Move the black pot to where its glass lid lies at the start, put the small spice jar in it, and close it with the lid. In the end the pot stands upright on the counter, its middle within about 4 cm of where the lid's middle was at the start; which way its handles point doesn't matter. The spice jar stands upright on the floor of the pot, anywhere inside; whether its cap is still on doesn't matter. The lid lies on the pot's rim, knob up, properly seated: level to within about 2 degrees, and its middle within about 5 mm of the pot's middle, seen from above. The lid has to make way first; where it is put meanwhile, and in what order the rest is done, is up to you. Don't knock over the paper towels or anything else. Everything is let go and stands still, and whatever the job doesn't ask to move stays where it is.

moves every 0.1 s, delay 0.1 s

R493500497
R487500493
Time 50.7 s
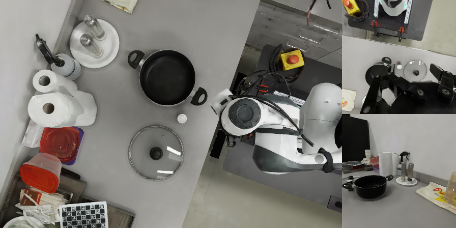C587 R547768257509599494489495401083e660698253

R473500487
R460499481
R451499476500501501500
R447500474
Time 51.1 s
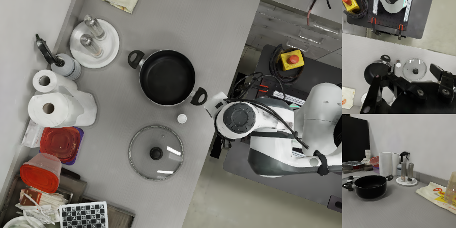C587 R542769255509599495490496401083e656696253

R446501474
R446504474
R446507474499501500500
R446509473
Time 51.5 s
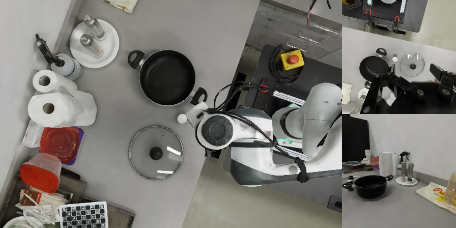C587 R529770249508600495490496401083e644692254

R447512474500502500500
R448515474
R449517476500502501500
R451521479
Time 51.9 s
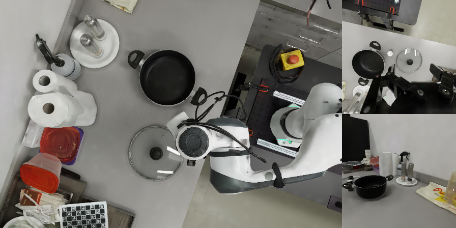C587 R516774241507600495489496401083e630689255

R453525481502501501500
R455527482
R458531482502501502500
R460534483
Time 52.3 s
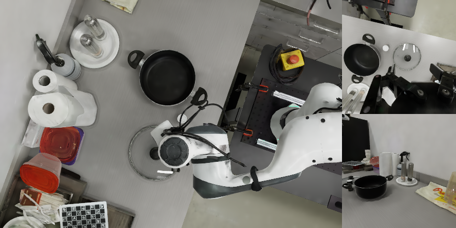C587 R505782236506600495489496401083e617689256

R462535484
R465538486502501502500
R467540487
R469541487
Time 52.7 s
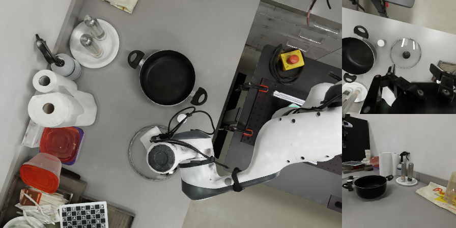C587 R497794232505600497490497401083e605690257

R472543488
R474544489501501502500
R475544489501501502500
R478545490501501503500
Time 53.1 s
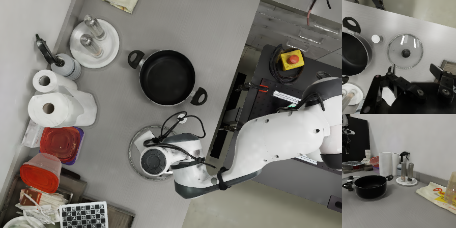C587 R491807229504600497490498401083e595694258

R480546491501502503500
R481546492501502502500
R484548494502501502500
R485548495
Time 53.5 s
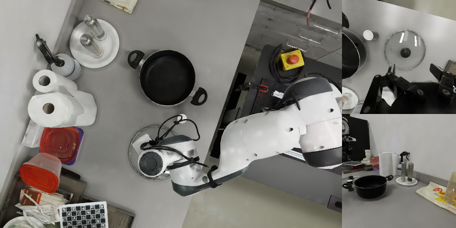C587 R487821227503600498490498401083e585698259

R485548496
R486546496
R487541497501502502500
R487535498501502503500
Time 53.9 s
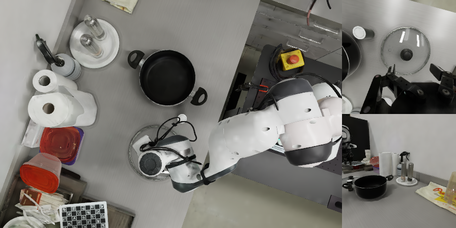C587 R486835226503600499490499401083e576703259

R488529498501501503500
R489523499
R490516499
R490512499
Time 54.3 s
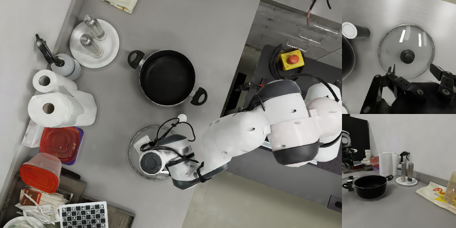C587 R485845226502600499490499401083e571707258

R491510499
R491510499
R491510499
R491511500
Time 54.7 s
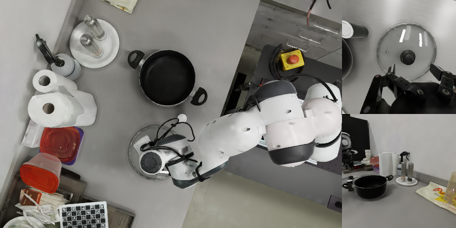C587 R485848226502600499490499401083e569709258

R491510500
R492508500
R492505499
R492502499
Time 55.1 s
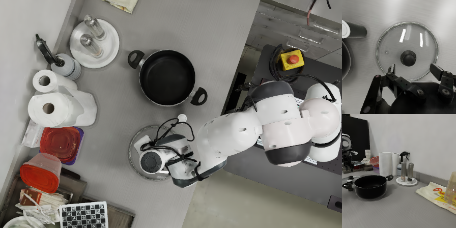C587 R485850226502600499490499401083e568710258

R492501499
R492500500
R492500500
R493501500
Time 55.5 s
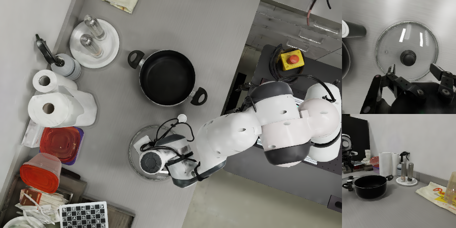C587 R484850226501600499490499401083e567710258

R496501500
R498501500
hold
hold
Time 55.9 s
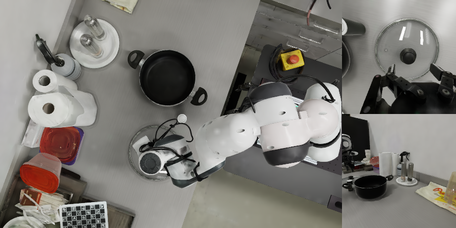C587 R483851226500600500489500401083e566711257

hold
R501510500
R502521499
R502529499
R502533499
R501527499
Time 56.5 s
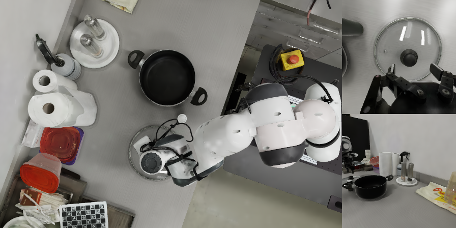C587 R483856226500600500489500401083e564713257

R499521499
R498512499
R498507500
R498503500
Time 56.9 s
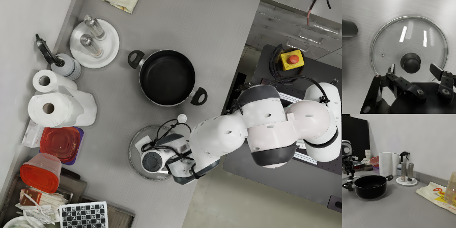C587 R484863226500600500489500401083e561717256

hold
hold
hold
R500500500500501500460
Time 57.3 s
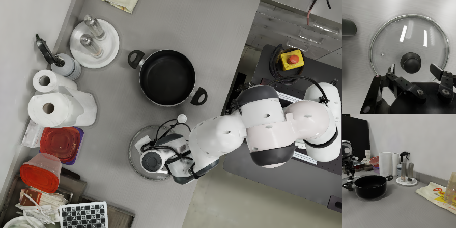C587 R483863226500600500489500401083e560717256

R500500500500501500460
R500500500500500500460
R500500500500500500460
R500500500500500500460
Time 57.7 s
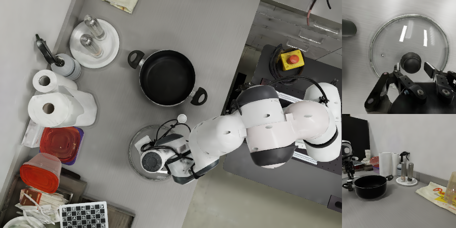C587 R483863226500600500488500401055e560717256

R500500500500500500460
R500500500500500500460
R500500500500500500460
R500500500500500500460
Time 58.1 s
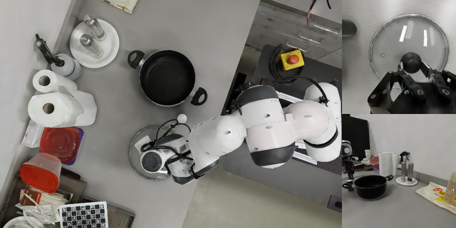C587 R483863226500600500488500401044e560717256

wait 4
R500491500
R500483500
R501474500
R501465500
R501465500
R503469500
R507475500
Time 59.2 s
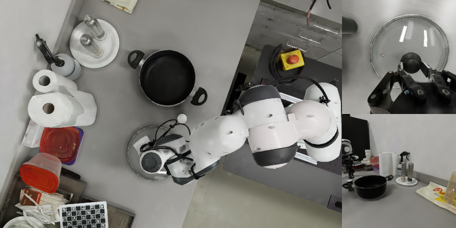C587 R481860225498600500489500401044e561716256

R509480501
R509483501
R509483501
R508484501
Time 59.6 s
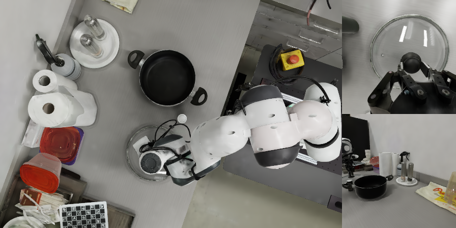C587 R482858225499600500488500401044e563715256

R506487501
R504492502
R503498502
R501502501
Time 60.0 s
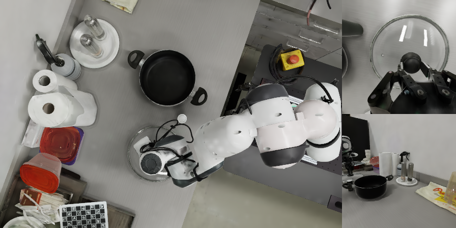C587 R483854225500600500488500401044e565712257

R499504500
R498503499
R497502498
R496502498
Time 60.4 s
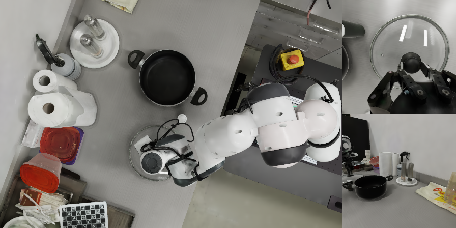C587 R484854226501600500488500401044e566711257

R497491498
R497479499
R500458505
R503440512
R512433527
R522434539
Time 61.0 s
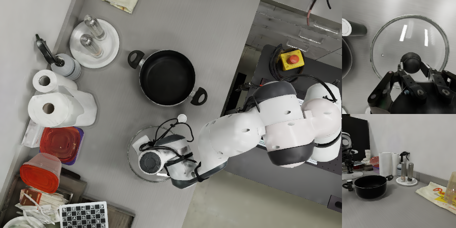C587 R483844226500600499488499401044e570708258

R530453547
R534471550
R534485547
R532493545
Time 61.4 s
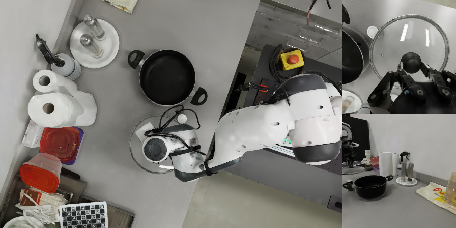C587 R489831239500600499488499401044e583699261

R529496544
R525496544
R523495545
R522494545501500503490
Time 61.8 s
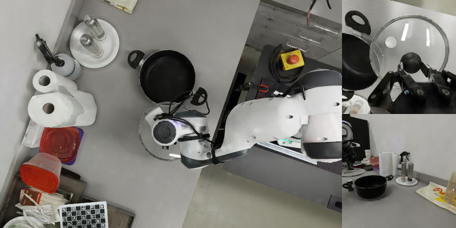C587 R498831252503600499489500401044e590695263

R521494545501500504490
R521494545501500504490
R521494544500500504490
R520494544500500504490
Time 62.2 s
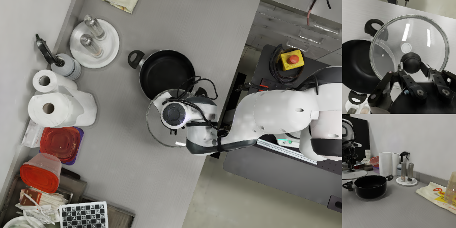C587 R505831266503600499489500401044e595693265

R520494545501500504490
R520495545501501504490
R520495545501501504490
R520495544501500504490
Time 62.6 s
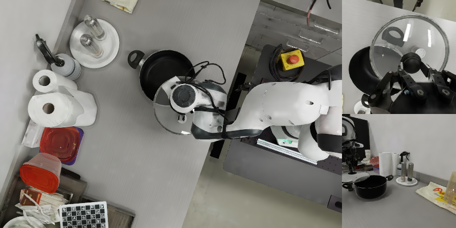C587 R512831279503600499489499401044e600692266

R519494545501500504490
R519494545501500504490
R518494545501500503490
R518495545502500503490
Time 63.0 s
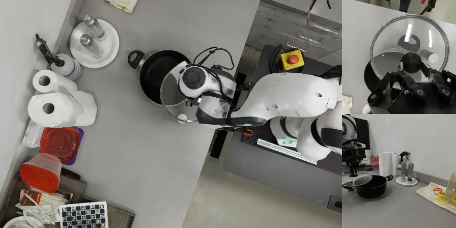C587 R519830292503600498489499401044e604691267

R518495545502500503490
R519495545502500503490
R519495547502500503490
R519495547502500503490
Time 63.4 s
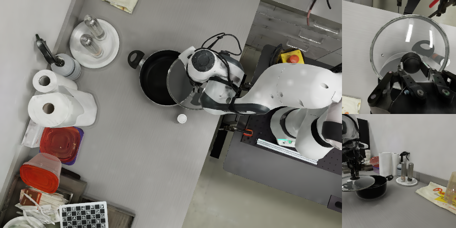C587 R525830305503600498488498401044e606691269

R519496548502500503490
R519496548502500503490
R519496547502500503490
R518496548503500503490
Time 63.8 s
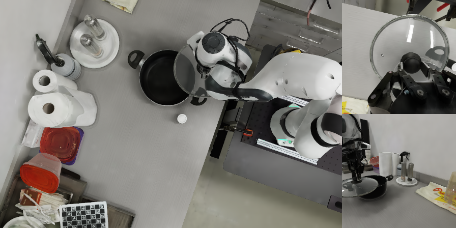C587 R533830318503600498488498401044e608690271

R517496549503500503490
R516496550503500503490
R515496551503500502490
R515496553503500502490
